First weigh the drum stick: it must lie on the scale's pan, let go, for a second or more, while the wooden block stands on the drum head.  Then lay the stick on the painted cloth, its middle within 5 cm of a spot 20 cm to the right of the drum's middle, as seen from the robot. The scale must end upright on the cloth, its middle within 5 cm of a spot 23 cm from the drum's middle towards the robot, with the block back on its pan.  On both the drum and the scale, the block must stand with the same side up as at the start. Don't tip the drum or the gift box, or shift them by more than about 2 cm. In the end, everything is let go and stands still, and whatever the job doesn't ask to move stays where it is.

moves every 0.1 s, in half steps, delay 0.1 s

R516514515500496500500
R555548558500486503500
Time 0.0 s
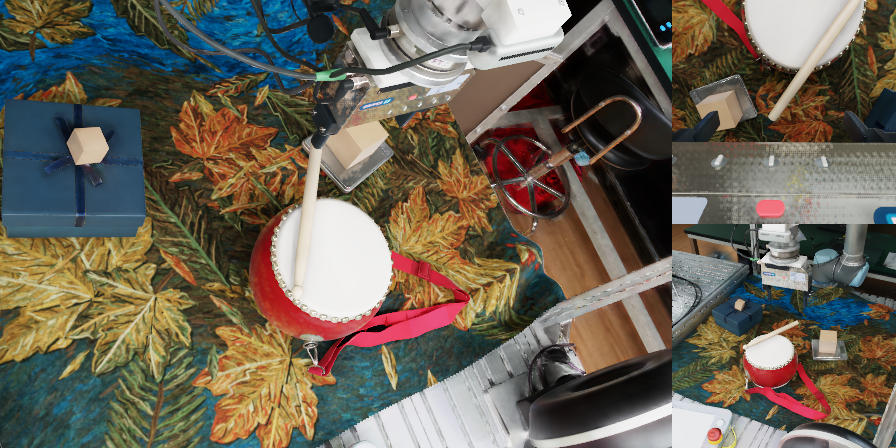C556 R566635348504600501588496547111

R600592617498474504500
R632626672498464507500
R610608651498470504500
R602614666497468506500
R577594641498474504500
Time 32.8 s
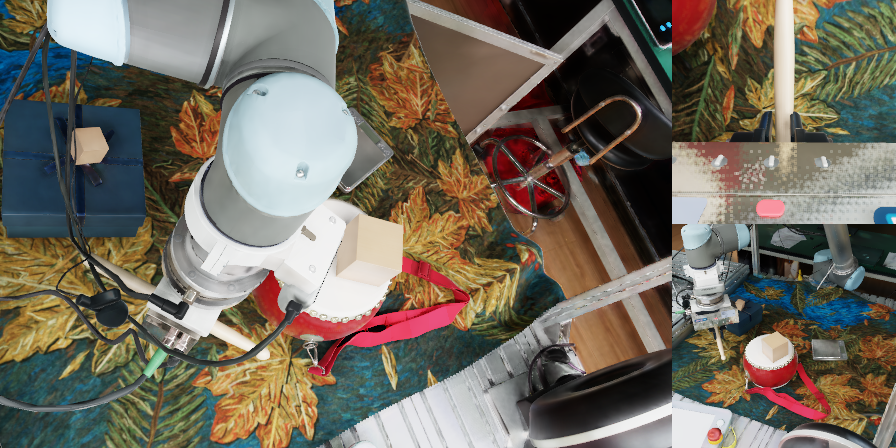C556 R528670302500600500539500592015

hold
R501510499
R500522500
R501532499
R501542499
R500548500
R500550500
R500550500
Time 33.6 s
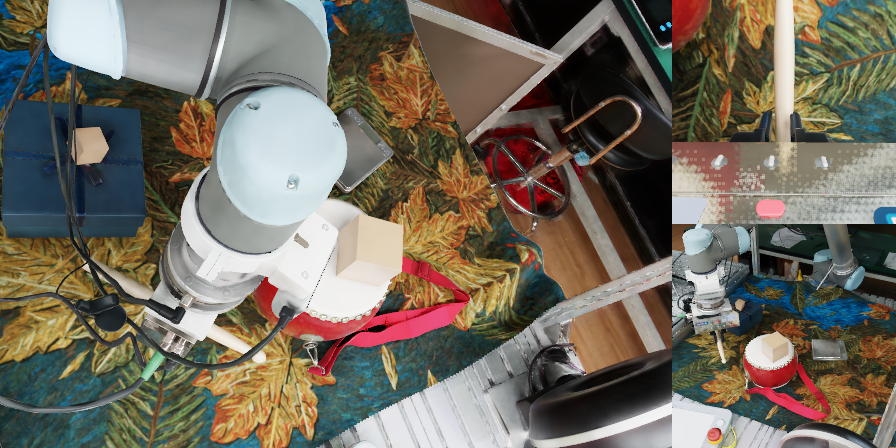C556 R528674302500600500539500592015

R500552500
R499552499
R499552499
R499552499
R500552500
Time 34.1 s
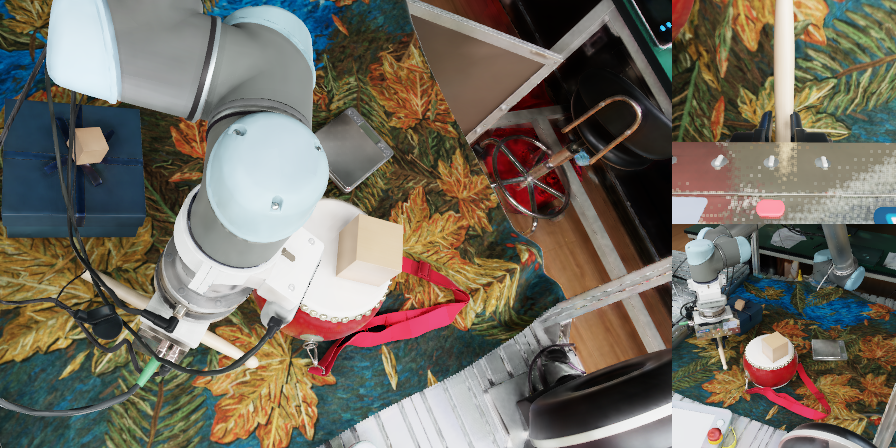C556 R528682302500600500539500592015

R500552500
R500552500
R500540500
R500528500
R500516500500500500526
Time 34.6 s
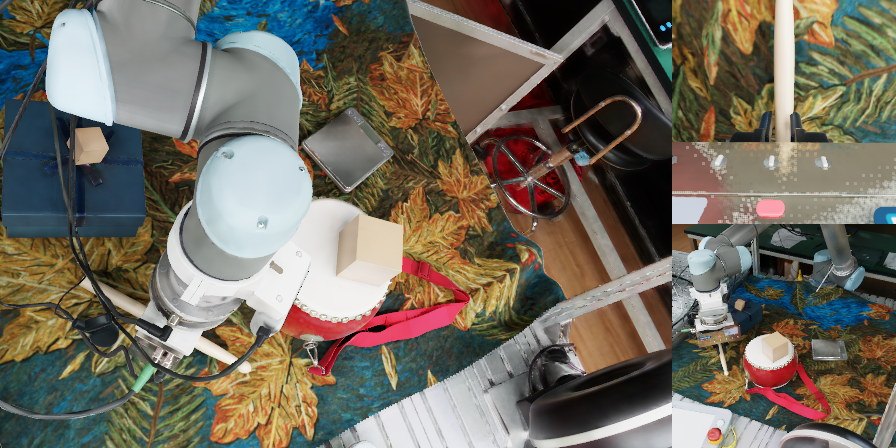C556 R528689302500600500539500592015

R500508500500500500526
R500504500500500500522
R500500500500500500505
R500498500
R500498500
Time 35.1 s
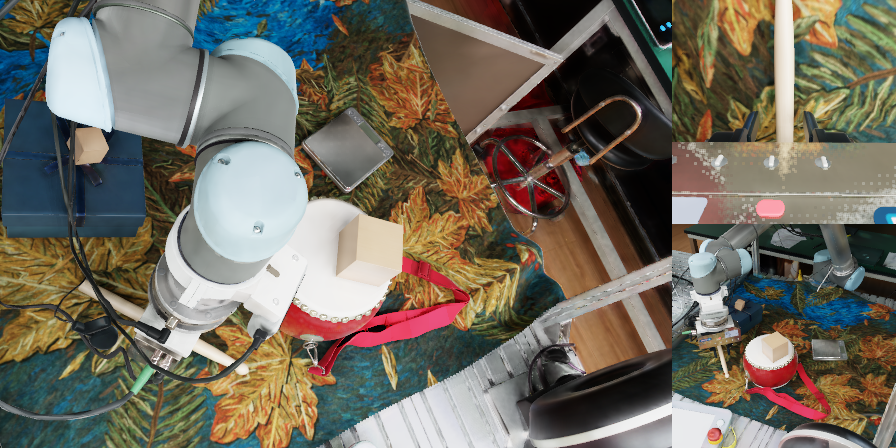C556 R528691303500600500539500592039

hold
R500478500
R500458500
R507424526500500500540
R514394552500500500540
R520374579500500500540
R526364598500498500539
R529362609500498500528
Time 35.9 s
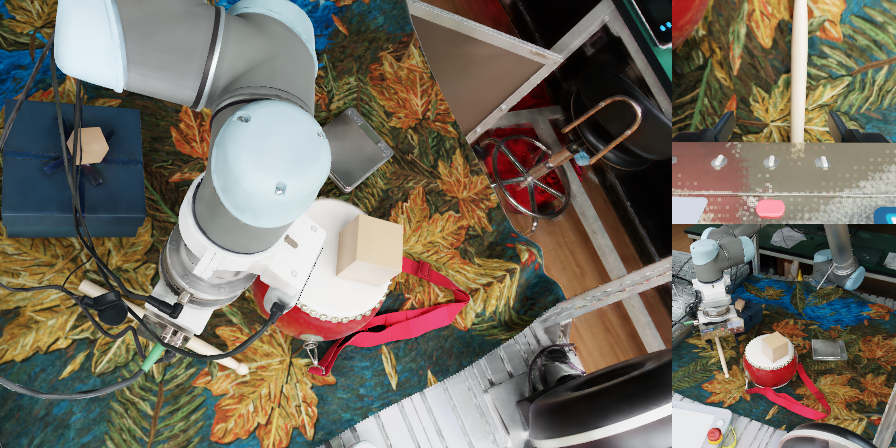C556 R530678309500600501539499592096

R530360616500500500514
R522394590
R524394592
R524392595
R521402586
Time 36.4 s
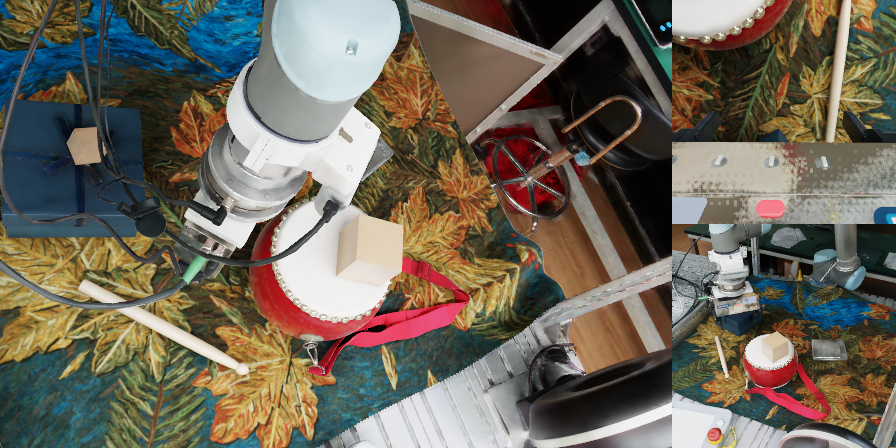C556 R533661322500600501539499592109

R519412577
R514434557
R511454542
R507470526
R505482514
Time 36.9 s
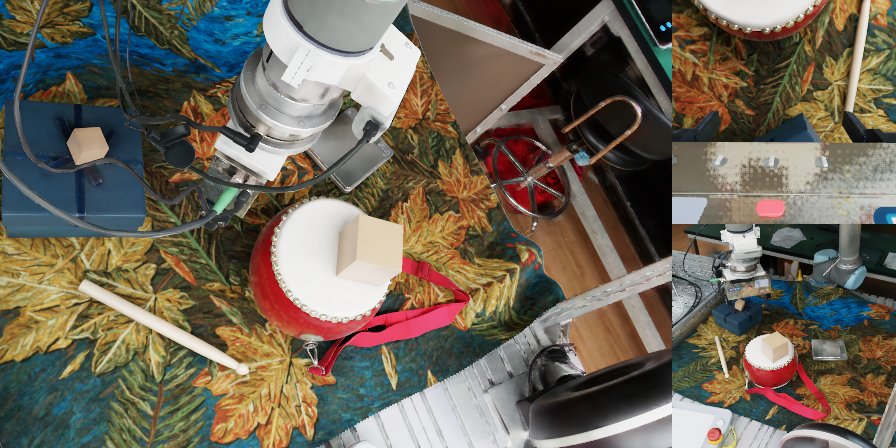C556 R536650333500600501539499592109

R502490509
R501494504
R503494503
R501496501
R501496501
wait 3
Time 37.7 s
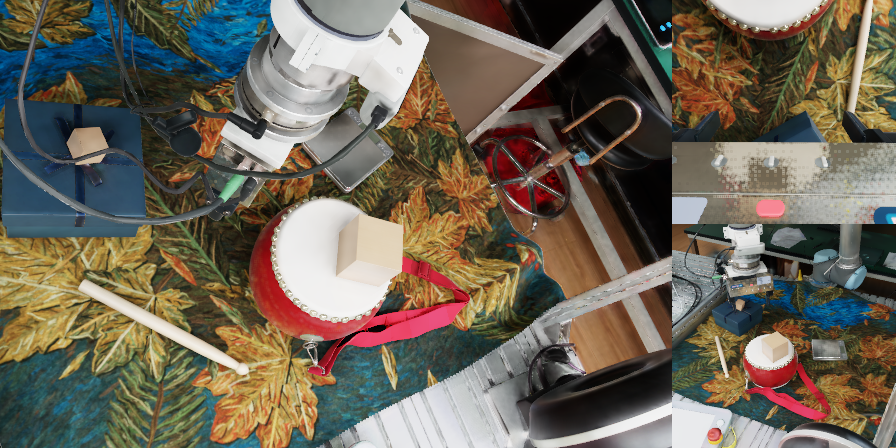C556 R536648334500600501539499592109

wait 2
R500502500
R504504502500502500500
R511506503500508500500
R519510507500514500500
R526514511501520501500
R535518514501526501500
R540522518503532503500
R549526521503538503500
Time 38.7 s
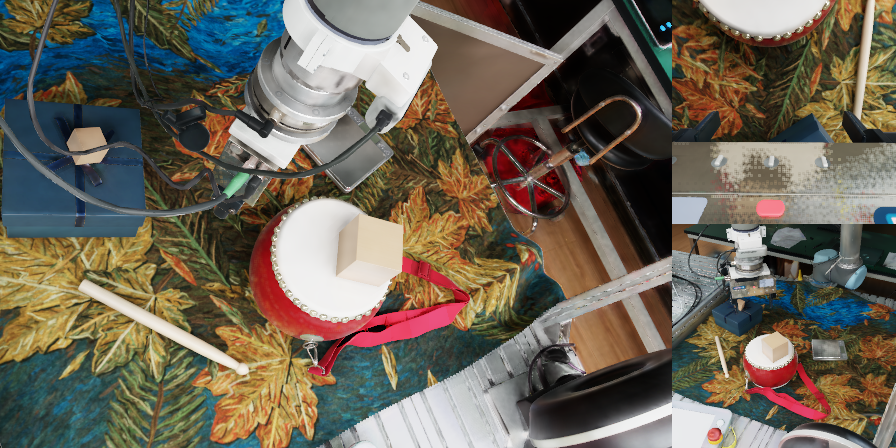C556 R539649335500600501546499589109

R554528524504542502500
R560534527504548502500
R564538531506552503500
R569540537504556504500
R572542540504560504500
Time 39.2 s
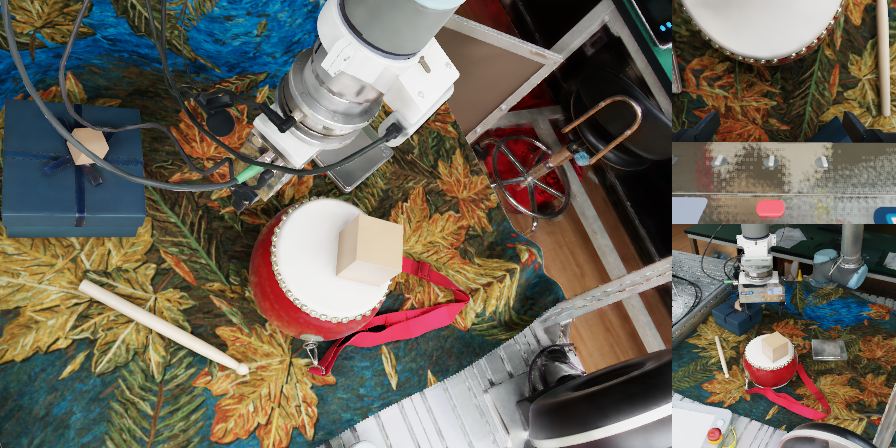C556 R547653339499600503565499576109

R576544545505564506500
R577546546504566507500
R578548551504568507500
R578548553504570507500
R579550558502572509500
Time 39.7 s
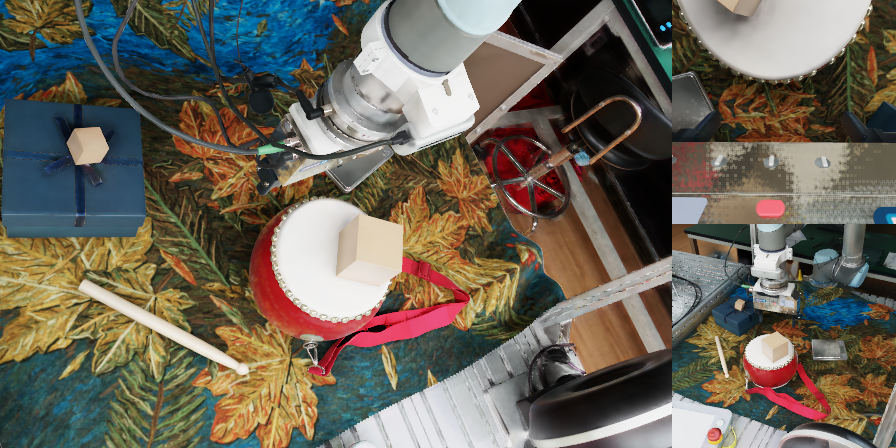C556 R559659346497600505586500550109

R576550560502572509500
R576550563502572511500
R575550565502572511500
R572548567502572511500
R569548567501572513500
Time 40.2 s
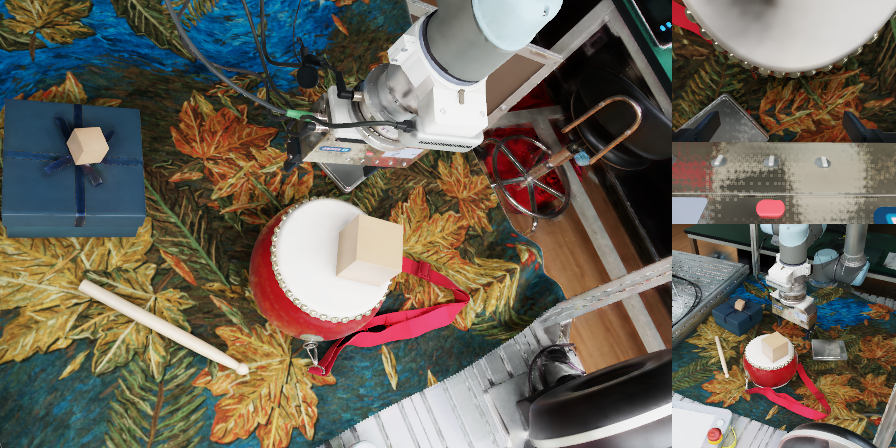C556 R571666356494600508599505511109

R565548568499572511500
R562546568499570511500
R559544568498568513500
R555542566498564513500
R551542565498562513500
